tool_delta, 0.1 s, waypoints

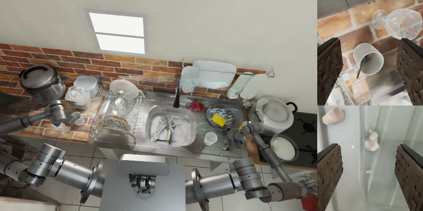R 535 1263 417, 0 100 0, 9 0 100, 43. L -556 1012 482, -31 94 15, -86 -34 37, 43. Camera 1328, 2 86 51, 100 -3 0

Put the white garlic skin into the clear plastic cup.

R498502500500499498499 L500500500501500500501
